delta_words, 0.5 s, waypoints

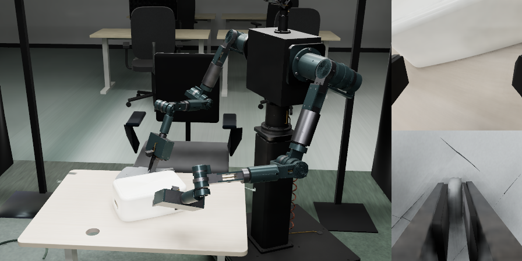R -196 870 1871, -31 92 -25, -52 5 85, 9. L -106 815 1457, -45 54 71, 89 34 31, 80. Camera 909, 0 34 94, 100 0 0

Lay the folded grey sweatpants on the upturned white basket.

R right 2 up 183 away 3 ccw 9 tipleft 5 close 9 L open 1
